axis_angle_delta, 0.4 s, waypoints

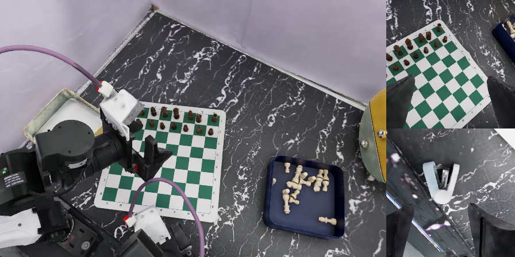R 86 24 81, 16 29 -94, 89 -46 1, 71. L 270 180 242, 88 -25 -40, -19 -96 18, 93. Camera 143 -8 768, 33 22 -92, 54 -84 -1

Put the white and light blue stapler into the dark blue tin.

right position: -0.4 0.2 -4.8; rotation: 0.70 -0.04 -0.71 2.1; gripper: 7.0
